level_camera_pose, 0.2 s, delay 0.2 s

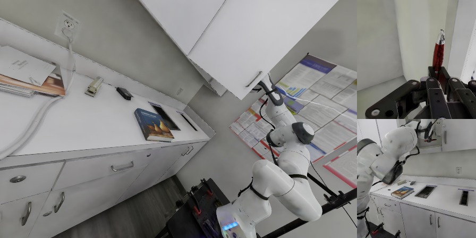R 248 -248 1008, -83 40 39, 28 90 -32, 12. Camera 356, 22 29 93, 80 -60 0
R562438502417540539528590468012

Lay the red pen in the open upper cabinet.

R543438511418541540531590470000
